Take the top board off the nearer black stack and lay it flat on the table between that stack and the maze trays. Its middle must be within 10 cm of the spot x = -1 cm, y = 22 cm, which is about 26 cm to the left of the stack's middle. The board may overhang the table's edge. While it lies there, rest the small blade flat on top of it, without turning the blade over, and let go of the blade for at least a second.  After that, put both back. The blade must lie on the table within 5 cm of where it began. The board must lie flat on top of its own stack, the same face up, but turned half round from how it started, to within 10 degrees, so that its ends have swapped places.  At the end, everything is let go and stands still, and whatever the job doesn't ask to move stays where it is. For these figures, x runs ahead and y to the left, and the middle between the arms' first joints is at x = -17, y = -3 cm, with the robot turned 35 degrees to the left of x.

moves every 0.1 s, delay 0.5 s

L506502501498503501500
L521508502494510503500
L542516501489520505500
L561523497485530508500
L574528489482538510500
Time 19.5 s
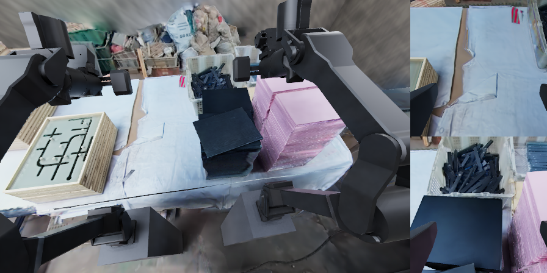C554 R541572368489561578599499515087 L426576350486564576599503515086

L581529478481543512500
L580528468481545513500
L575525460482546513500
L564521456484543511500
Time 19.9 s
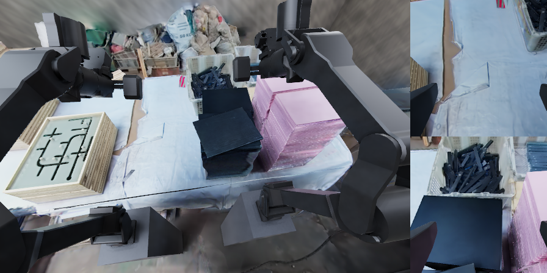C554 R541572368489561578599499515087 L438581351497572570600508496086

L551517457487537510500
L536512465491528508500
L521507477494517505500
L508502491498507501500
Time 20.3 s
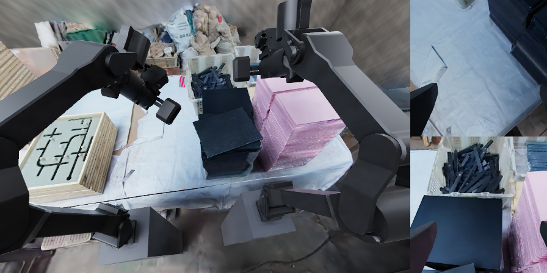C554 R541572368489561578599499515087 L470592341519589542577513438086

hold
hold
hold
hold
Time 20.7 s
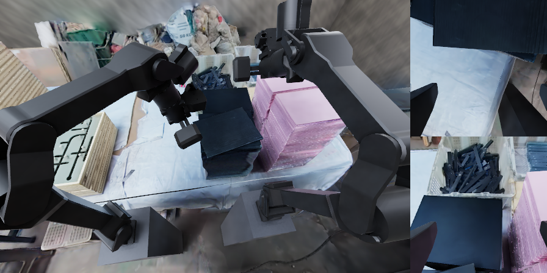C554 R541572368489561578599499515087 L489598325521596516539507408086

hold
R501502500499498498500
R501504499498496495500
R502507499497494492500
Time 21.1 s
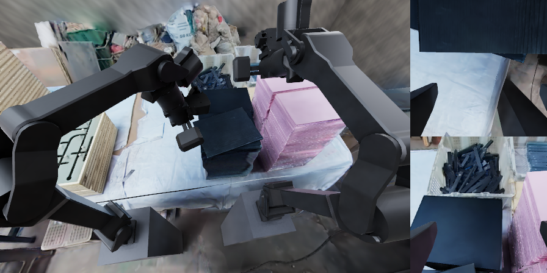C554 R541572368489561578599499514087 L490599324521597514535506407086

R502509499496493490500
R502510498495491489500
R502512497494489487500
R503513496493487486500
R503513496493485485500
R503514495493483485500
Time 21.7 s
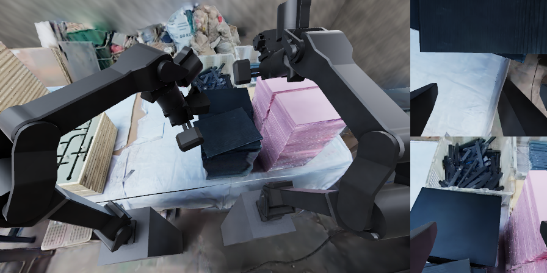C554 R541573368489564576598493521087 L490599324522597514535506407086

R504516494492482485500
R503515493491481485500
R503514492491480485500
R504514492491479486500
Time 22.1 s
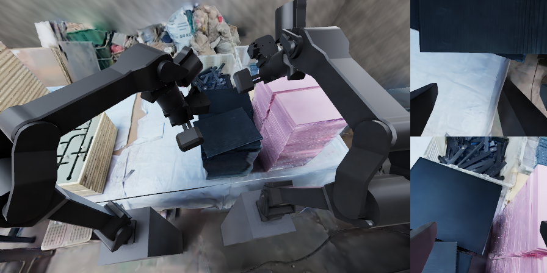C554 R542579366489573567589477540087 L490599324522597514535506407086

R503515491491477487500
R503513490492476488500
R503512490492476489500
R503511490491476490500
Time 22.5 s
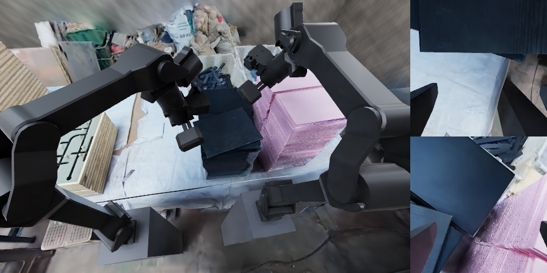C554 R542584364488581557572468562087 L490599324522597514535506407086

R503512489491476491500
R502510489492477493500
R502508490493478495500
R502507490494479496500
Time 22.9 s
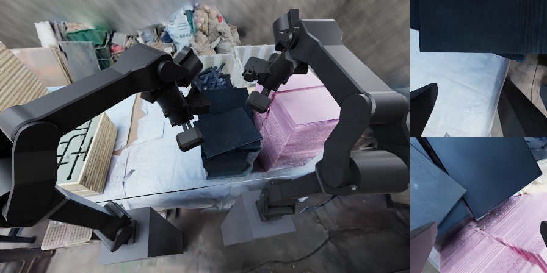C554 R543590359486590541538467586087 L490599324522597514535506407086

R501507491494480497500
R501505491494481497500
R501504492495483498500
R501503493496485499500
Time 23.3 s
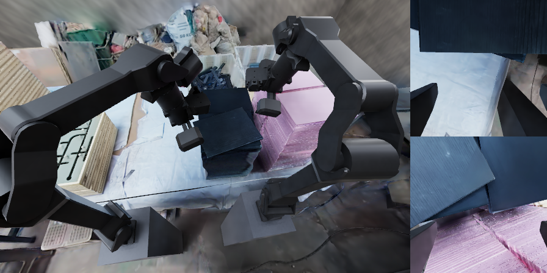C554 R544594355484595527509474596087 L490599324522597514535506407086

R501503494497487500500
R501503495497490500500
R500501497498493500500
R500501498499496500500
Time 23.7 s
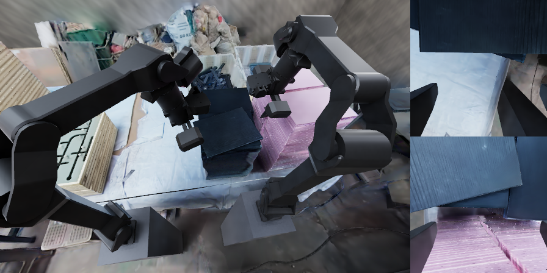C554 R545596351482597515482482597087 L490599324522597514535506407086

hold
hold
hold
hold
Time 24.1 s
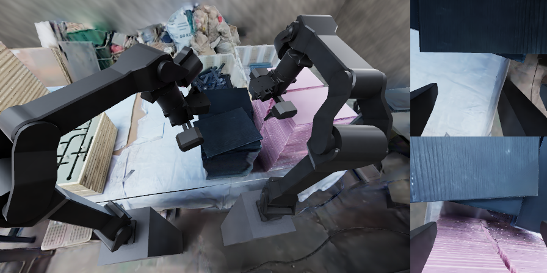C554 R545597348480598507465486593087 L490599324522597514535506407086

hold
R499505499499500500460 L502505502500500500475
R499510498497500499460 L505510502500500500475
R500512498496500499460 L505511503500500500488
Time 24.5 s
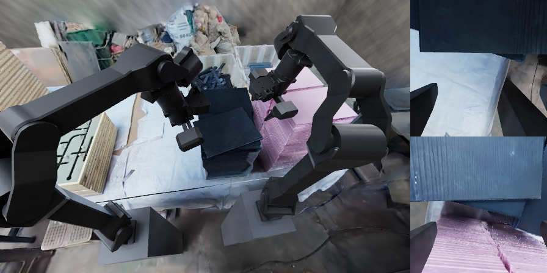C554 R545597348480598506464486592087 L490599324522597514535506407086

R500511499497500500460 L505510503500500500509
R500510499498501500471 L504509503
R500509499497500500483 L505509503
R500508499 L504508502
R500507499498500500500 L503507502
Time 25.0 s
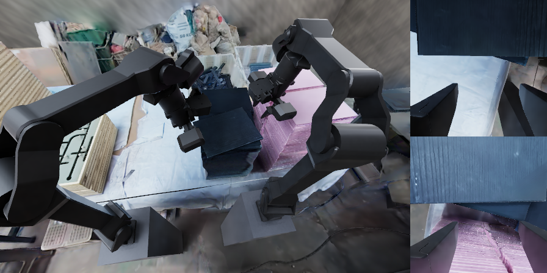C554 R545600347481598504463489592029 L491602325522596514535506407064

R500507499 L503506502
R500506499498501500500 L503506502
R500506499 L502505501
R500504499498500499500 L502505502
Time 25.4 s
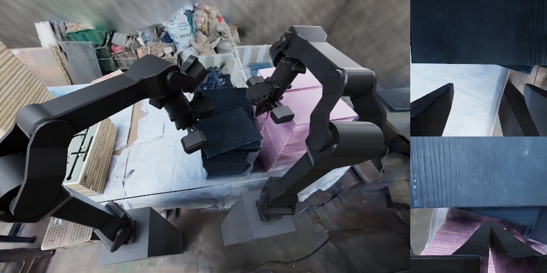C554 R545604346480598500464492593000 L493605326522596514535506407059

R500504499 L502505502
R500505499 L502505501
R500504500 L502504501
R501503500 L501504501
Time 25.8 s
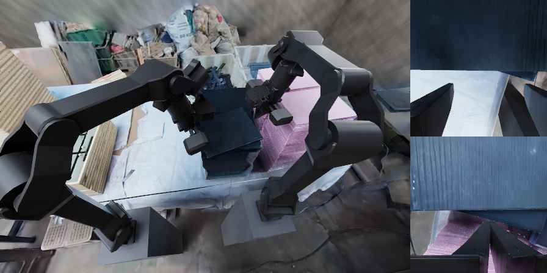C554 R545606346480598499464494593000 L494607326522596514535506407059

R501504500 L500504501
R500505500 L500505500
R500505500 L500505500
R500505500 L500505500
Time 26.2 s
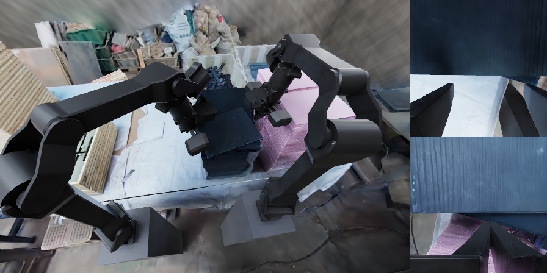C554 R545607346481598497464496593000 L495608327522596514535506407059

R501505500 L500506500
R501504501 L500504500
R500502500 L500502500
hold
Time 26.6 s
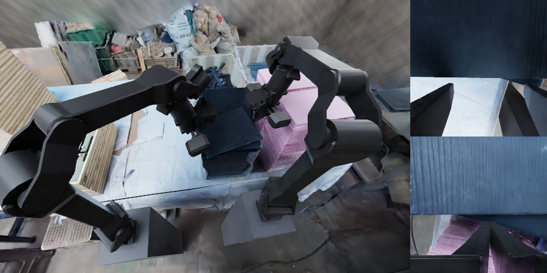C554 R545609346481598497464496593000 L495610327522597514535506407059

hold
hold
hold
hold
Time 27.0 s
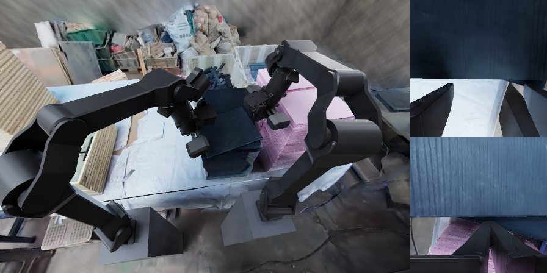C554 R545611346481598497464496593000 L495612327522597514535506407059

R498500499 L501500501
R495500499 L504500502
R494500498 L507499503
R493500497 L507497503
R491500496 L508496503
R490500496 L510495503
R491500496 L509496503
R493500496498499503500 L507495503
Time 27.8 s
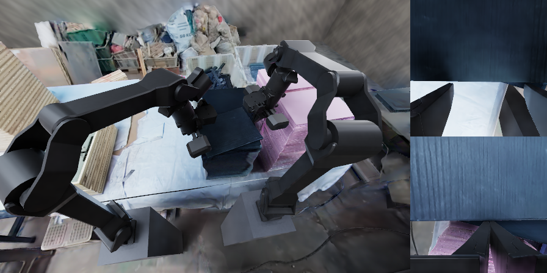C554 R544611345482598498464496593000 L495612327521597514535506407059

R493500497498499503500 L507494502501501497500
R493493498498499503500 L506489502501501497500
R493488497498499503500 L506484502
R494485497499499503500 L507481502502501497500
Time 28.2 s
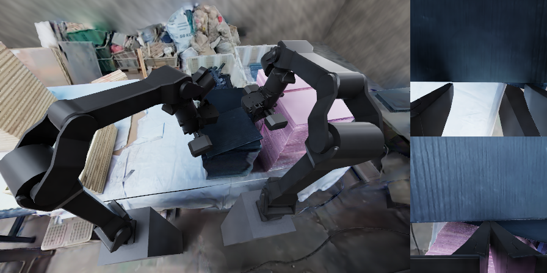C554 R544611346486599500465495593000 L495612327517598513536506407059

R494487496499499503500 L507481501501501498500
R493490497499499503500 L506485502
R493495497498498502500 L506491502501501497500
R493498497499498502500 L506496502502501497500
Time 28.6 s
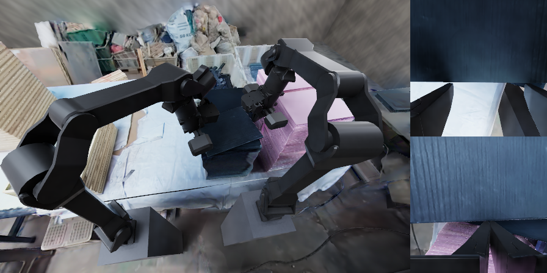C554 R544608346486599500465495594000 L495609327517598512536506407059

R492500497499499503500 L506497501
R493500496499499503500 L507497502
R493500497498499503500 L507497502
R493500497498499503500 L507496502
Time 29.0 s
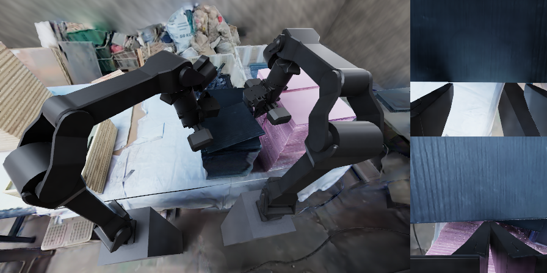C554 R544604346485599500466495594000 L495605327516598512535506407059

R493500497499499503500 L507497502
R493500497499499503500 L506497501
R493500497499498502500 L506497502
R493500497499498502500 L507497502501501497500
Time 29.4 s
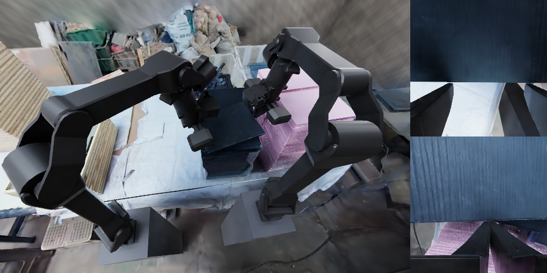C554 R544604346486599499465495594000 L495605327516598513535506407059

R493500497499499503500 L507497502
R493500497499499503500 L507496502501500497500
R493500497498499503500 L507497501
R493500497499499503500 L506497501
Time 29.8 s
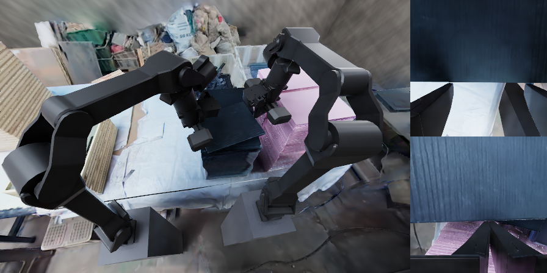C554 R544604346486599499465496594000 L495605327516598513535506407059

R493499497499499503500 L506497502
R488500495499500503500 L501497503501503497500
R483499495499501503500 L495497504501504498500
R480499493499503503500 L492497505501504498500
R480499494499503503500 L492496505502504498500
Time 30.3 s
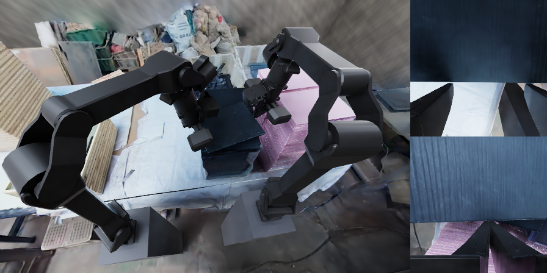C554 R544604346486599499465496594000 L495605327516598513535506407059

R480500494499503503500 L492497504501505497500
R480500493499502503500 L492497504501505497500
R480499493499502503500 L492498504501505498500
R481500494498503503500 L492497504501504498500
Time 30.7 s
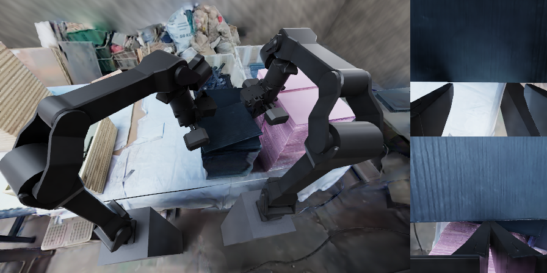C554 R541604345486599500468495595000 L492605328516598512532506406059

R486500495499501503500 L498497503501503497500
R485499495499501503500 L498497503501503497500
R482499494499502504500 L495497503501504498500
R480499494499503504500 L492497505501505498500
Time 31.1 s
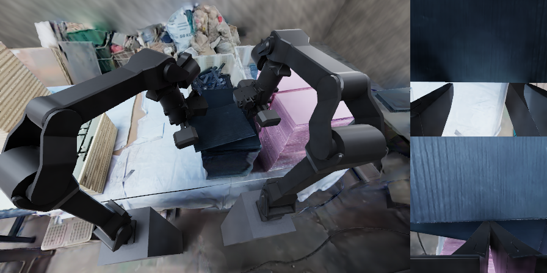C554 R536604344486599501473495596000 L486605329517598511528506404059

R480499494499503503500 L492498504501505497500
R479499494499502503500 L492498504501505497500
R479499493499502503500 L493498504501505498500
R480499493499503503500 L493498504501505498500
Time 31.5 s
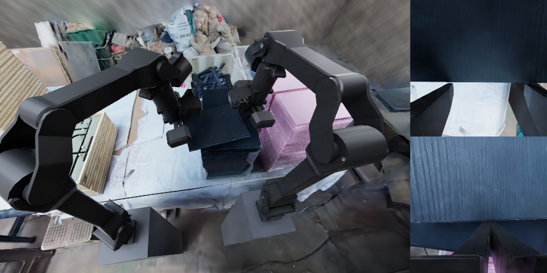C554 R532604343485599501477495597000 L482605330517598510525506403059

R481498494499503503500 L492498504501505498500
R485499495499501503500 L498497503501504497500
R484499496500501503500 L498497503501503497500
R482499495500502503500 L495498503501504498500
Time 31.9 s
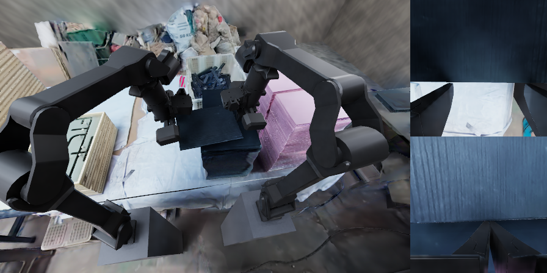C554 R527604341485599502482495598000 L476605331518598509519506402059

R480498494499503504500 L492498504501505498500
R479498493499502504500 L493498503501505497500
R479498494499502503500 L493497504501505497500
R479499494499503503500 L492498504500505498500
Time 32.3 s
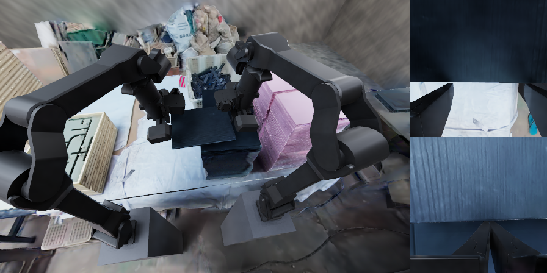C554 R523604340485599503487495599000 L471605332518598509514506401059

R480499494500503503500 L493498503500505498500
R480499494500503503500 L493499503501505498500
R485498496499501503500 L499499502501504497500
R485498497499501503500 L498498502500504497500
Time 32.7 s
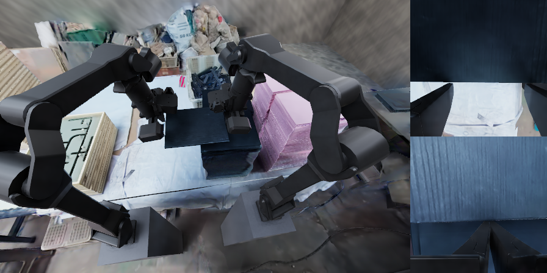C554 R517604338484599504492495600000 L465605333518598508509506401059

R482498496500502503500 L496499503500504497500
R478498494500502503500 L493499504500505498500
R479498495499503503500 L493499503500505498500
R479499495499503503500 L493498503500505498500
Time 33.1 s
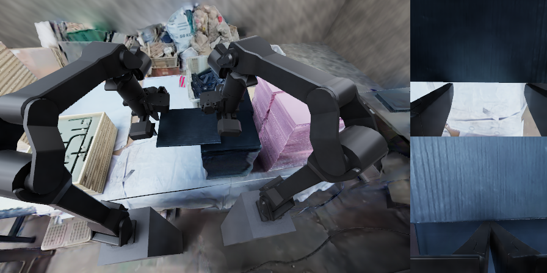C554 R512604336484599505499495600000 L460605335518598507504507400059

R479498495500503503500 L493499503501505497500
R479498495500503503500 L493499503500505498500
R479498495500502503500 L493499503500505498500
R485498497 L498499502500504497500
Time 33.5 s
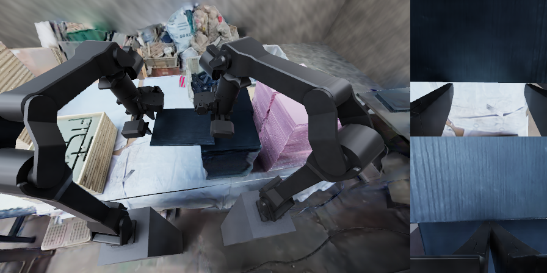C554 R507604335484599506502495600000 L455605336518598506499506400059

R485499497499501503500 L498500502500504497500
R483500496499503503500 L496500502500504498500
R479500496500503503500 L494501502500504498500
R479499496500503503500 L493501503500505498500
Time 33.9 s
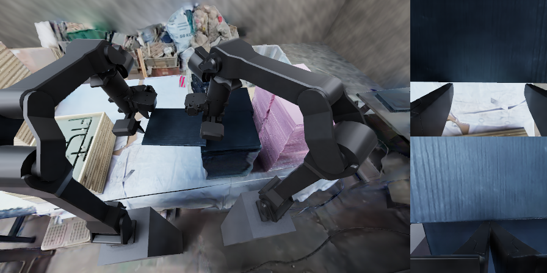C554 R501604333484599506508495600000 L449605337518598505493506400059

R479499496500503503500 L494501503499505498500
R479499496500503503500 L494500503500505498500
R479500496499502503500 L494501502500505498500
R479499496499502503500 L494501503500505498500
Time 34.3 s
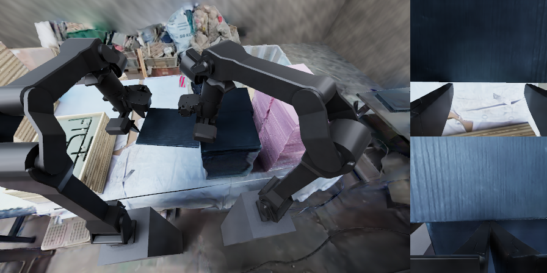C554 R497604332484598507511495599000 L445605338519598504490506401059

R480501495500503503500 L494503503499505498500
R480503496500503503500 L495505502499505498500
R481504496500503502500 L495506502499505498500
R481504497500503502500 L496506502500505498500
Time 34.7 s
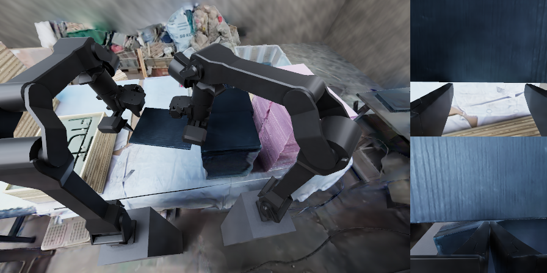C554 R491605331484598508517495598000 L440606339518598503484506401059

R481503497500503503500 L496505502500505498500
R481504497500503503500 L495506502499505498500
R481504497500504503500 L495506502499505498500
R481503497500503503500 L496506502499504498500
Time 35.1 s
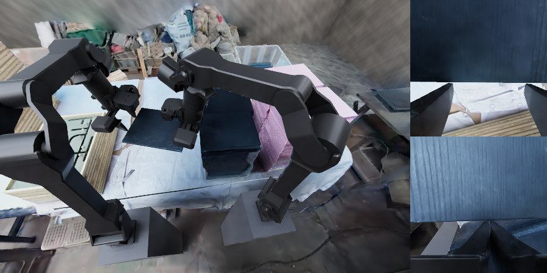C554 R486607329484598508522496598000 L435608341518598502479506402059

R483505498500503503500 L497508502499504498500
R484507498500503503500 L498510502499505498500
R484508497500503502500 L499511502499505498500
R484508497500504502500 L499511502499505498500
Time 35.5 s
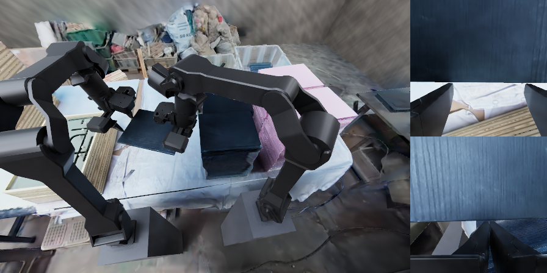C554 R480609328484598508527497596000 L430610342518598501473506404059

R484508498501504502500 L499511501499505498500
R485508498501503503500 L499511501499505498500
R485508498500503503500 L499511501499505498500
R485508498500504502500 L499511501499505498500
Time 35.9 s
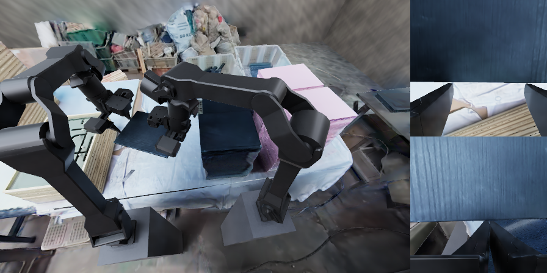C554 R476613326484598508532497595000 L426613343518598499468505405059

R485508498501504502500 L500512501499505498500
R487508499501504503500 L501513501498504498500
R488510499500504503500 L503514501498505498500
R488510499500503503500 L503514501499505499500
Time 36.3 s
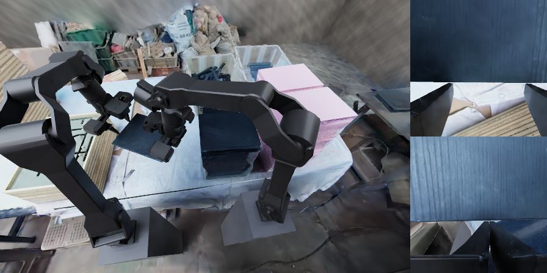C554 R472617325484598509537497593000 L423618344518598498463505407059

R488510499501503502500 L502514501499505499500
R488510499501504502500 L503514501498505498500
R488510499501504502500 L502514501498504498500
R488509499500504502500 L502514501498504498500
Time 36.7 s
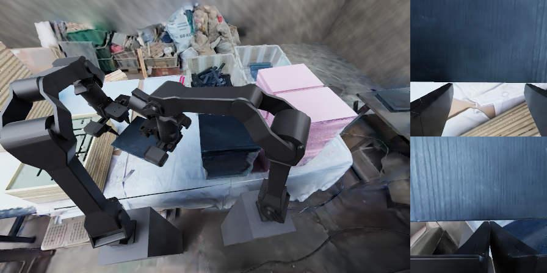C554 R468622323484598510542498591000 L421622345518598497458505409059

R489509499501504502500 L504514500499505498500
R489510499501504503500 L504514501499505498500
R490511500501504503500 L505515501498504498500
R491511500500504502500 L505515501498504499500
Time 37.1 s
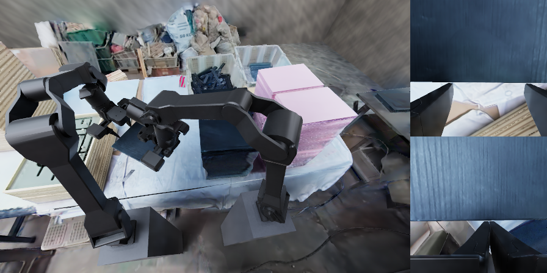C554 R465628322485598510547498588000 L419628347517598495452504412059

R491511500500504502500 L505515500498505499500
R490511499501504502500 L505516500498505498500
R490511500501504502500 L504516500498504498500
R490510501501504503500 L504516499498504499500
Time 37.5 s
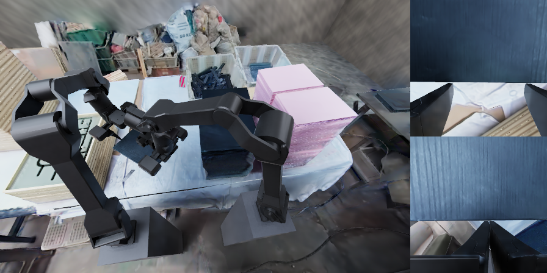C554 R463632320485598510551499586000 L419633348517598495448504415059

R493504502501503503500 L505510499499503499500
R493505501501503502500 L506510499499503498500
R492508501501503502500 L507513499498504498500
R492511501501504502500 L507516499498505498500
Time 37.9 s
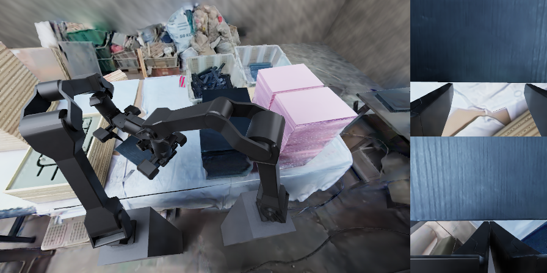C554 R461639319486598511556499583000 L419639349516598493443503418059

R492511501501504502500 L507516499498505498500
R492510500501504502500 L506517499498504499500
R492510501501505502500 L507517499498504499500
R492510502501505503500 L507516499498505499500
